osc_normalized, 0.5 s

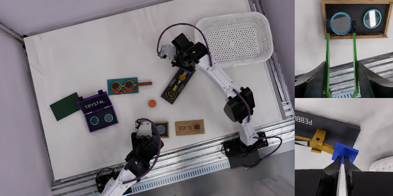R 415 -133 77, 7 13 -99, 82 -57 -2, 0. L 130 138 96, 38 -15 -91, -23 -97 7, 49. Camera 219 108 1322, 8 -2 -100, -26 -97 0

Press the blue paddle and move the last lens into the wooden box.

[-0.003, -0.017, -0.005, 0.008, 0.003, -0.006, 1.00, 0.004, -0.004, 0.007, -0.004, -0.004, 0.000, 0.11]
